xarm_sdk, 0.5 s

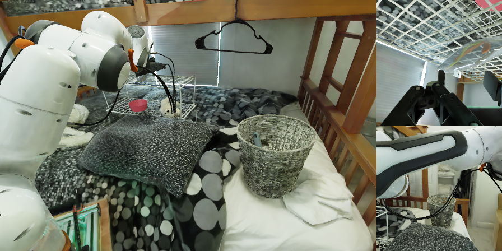R 435 759 390, 15 77 -62, -99 8 -14, 56. Camera 247 -357 623, 32 81 -49, 92 -40 -5
arm.set_servo_cartesian([434.7, 759.4, 389.8, -167.0, 50.2, -84.6])
arm.set_gripper_position(539)

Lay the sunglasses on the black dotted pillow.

arm.set_servo_cartesian([395.7, 727.4, 395.4, -179.4, 38.5, -110.8])
arm.set_gripper_position(803)
